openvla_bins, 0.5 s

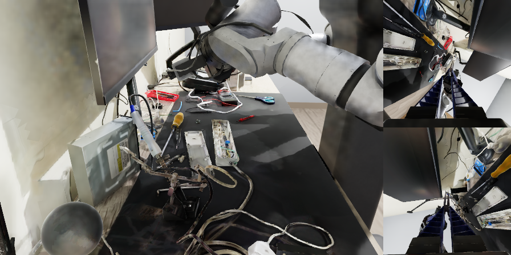R 42 -195 889, -81 37 -45, 15 88 45, 15. L 36 -167 776, -23 3 97, -41 -91 -7, 23. Camera 406, -1 -91 -41

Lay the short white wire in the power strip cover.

142 129 169 173 113 123 0 122 160 114 89 123 141 58
